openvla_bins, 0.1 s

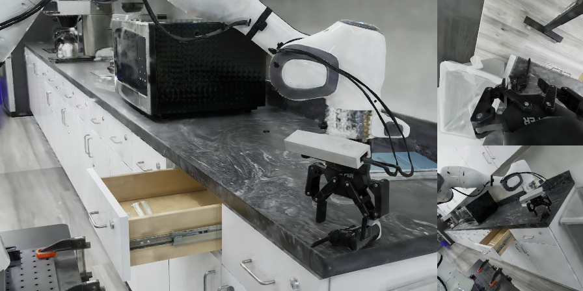R 212 145 931, -2 97 25, -70 -19 69, 85. Camera 399, 0 -97 -25

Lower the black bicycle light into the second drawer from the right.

128 130 129 128 128 128 251
